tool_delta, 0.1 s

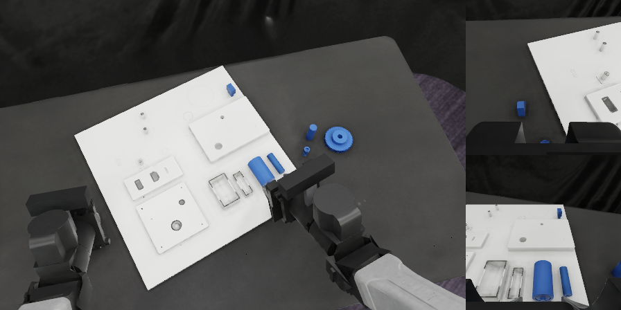R 91 718 265, -48 38 79, 86 0 51, 48. L -276 763 207, -15 58 80, 98 -1 18, 10. Camera 780, 1 91 42, 100 -1 0

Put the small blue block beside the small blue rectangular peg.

R504501525500502500500 L500500500500500500490
